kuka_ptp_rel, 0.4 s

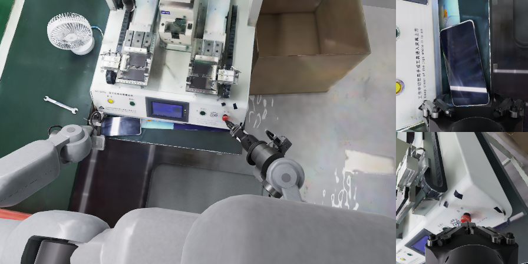R joints 97 -71 -165 119 85 -30 34, 386 -23 107, 58 53 -62, -20 -64 -74, 0. L joints 72 -17 6 -104 18 25 24, 330 408 -1, 41 1 -91, -91 0 -41, 88. Camera 107 33 1102, 23 3 -97, 15 -99 0

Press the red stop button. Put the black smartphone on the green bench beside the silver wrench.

R: PTP_REL {A1 0.40, A2 -0.10, A3 -0.06, A4 -0.64, A5 -0.11, A6 -0.01, A7 -0.28}
L: PTP_REL {A1 0.30, A2 0.01, A3 -0.19, A4 -0.68, A5 -2.36, A6 2.05, A7 1.19}
L: GRIP(89.0)
